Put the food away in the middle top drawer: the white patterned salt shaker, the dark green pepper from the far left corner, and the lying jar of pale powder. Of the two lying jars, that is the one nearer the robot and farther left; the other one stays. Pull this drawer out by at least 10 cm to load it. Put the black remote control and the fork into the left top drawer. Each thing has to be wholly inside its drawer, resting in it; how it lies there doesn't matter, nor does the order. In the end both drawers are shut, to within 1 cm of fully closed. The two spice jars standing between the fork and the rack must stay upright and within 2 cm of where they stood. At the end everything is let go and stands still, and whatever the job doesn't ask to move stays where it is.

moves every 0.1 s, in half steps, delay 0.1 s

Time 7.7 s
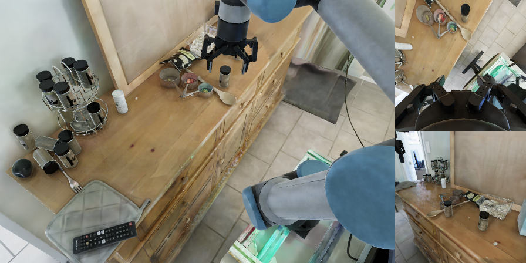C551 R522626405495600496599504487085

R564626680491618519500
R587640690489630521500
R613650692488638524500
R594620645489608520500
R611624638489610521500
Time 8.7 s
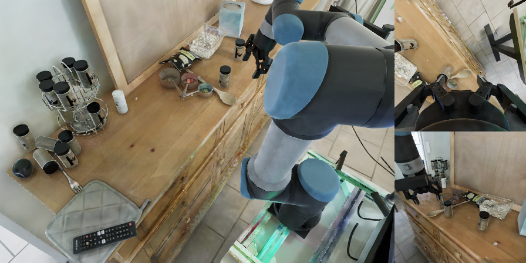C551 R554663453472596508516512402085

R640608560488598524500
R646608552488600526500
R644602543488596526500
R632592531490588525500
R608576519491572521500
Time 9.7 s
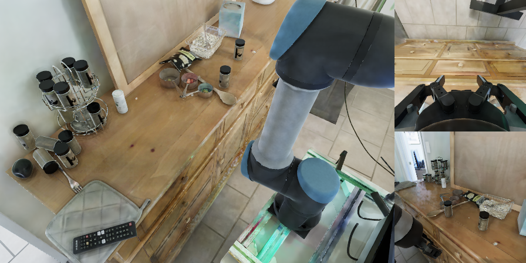C551 R585684464465591524446501416085

R501508496
R501508496
R499506496
R499504496
hold
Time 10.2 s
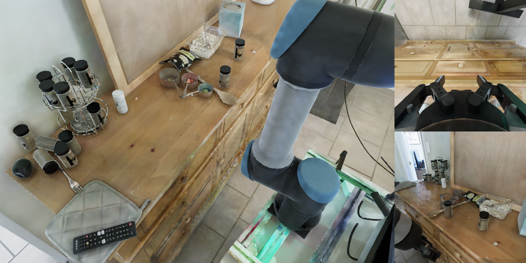C551 R585685463465591524444500417085

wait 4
R500506506
R494526518501498502500
R485554537503498503500
R473588555505500505500
R458620567508500508500
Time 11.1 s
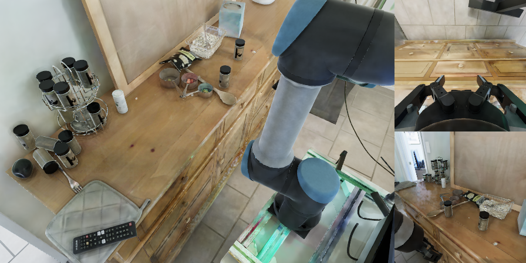C551 R584688465464590524444500417085

R442648571509500510500
R427670567509498512500
R415678555507498513500
R409678540507498513500
R410664526507498513500
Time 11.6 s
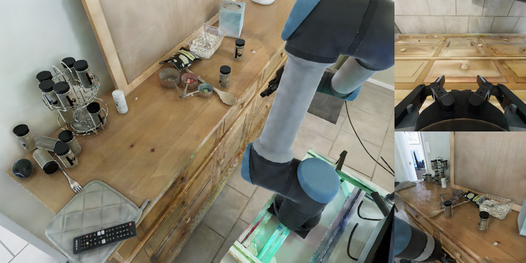C551 R575713476459587528444500417085

R419640513507498511500
R435606505504498509500
R454570500503498505500
R471540499
R483522498
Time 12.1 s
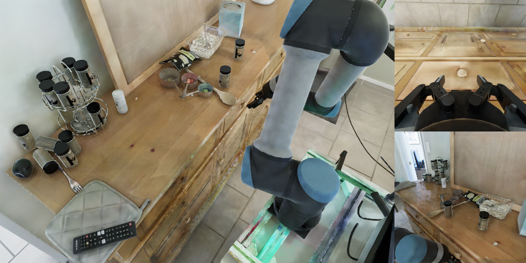C551 R565730478455584530445500417085

R489510499
R494506500
R496502499
hold
hold
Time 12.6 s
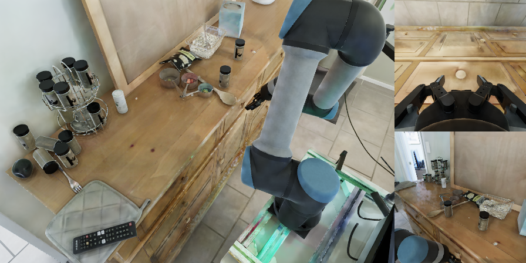C551 R564731477455584530445500416085

hold
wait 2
R495510503500502500476
R489520507500502500476
R485530512500502500476
R483536515
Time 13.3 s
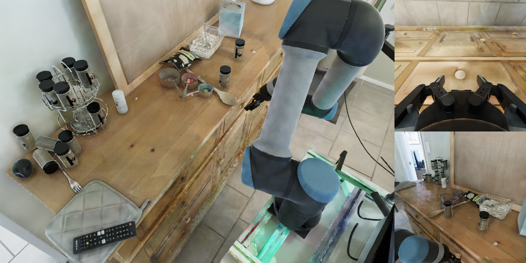C551 R563733478455584530445500417074

R482538517500500500487
R482540517
R482538517
R487530514
R492520510
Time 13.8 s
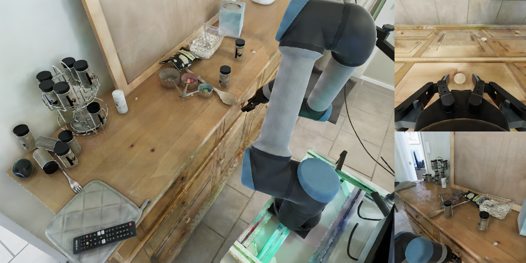C551 R560739479454584530445500417061

R498510509500500500460
R500504506500500500460
R502502506500500500460
R501500504
R501500502500500500460
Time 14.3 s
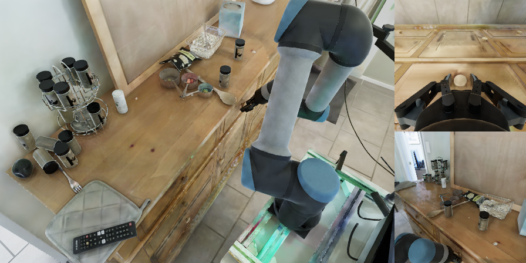C551 R560740480454584530445500417043

R501500502500500500465
R503494495500500500466
R503494495500500500466
R503494495500500500466
R503494495
R503494497
R503494497
R501494498
R512494491
R523494484
R531496477
